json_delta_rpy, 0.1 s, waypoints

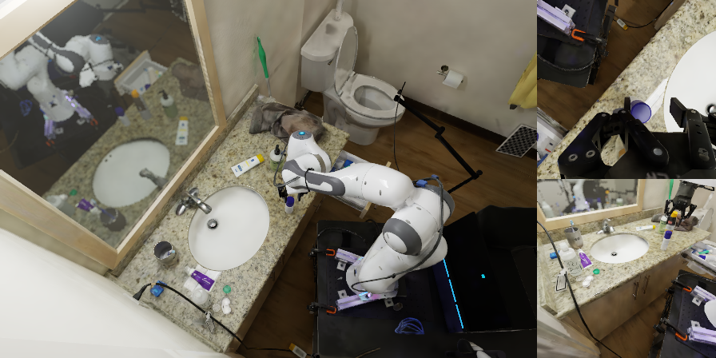R 261 325 173, -30 4 -95, -24 96 11, 56. Camera -328 379 1484, 46 3 -89, 6 -100 -1

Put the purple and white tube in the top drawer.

{"arm": {"position": {"x": -12.9, "y": 49.3, "z": 0.0}, "rotation": {"roll": -0.8, "pitch": 0.5, "yaw": 1.9}, "grip": 0.64}}
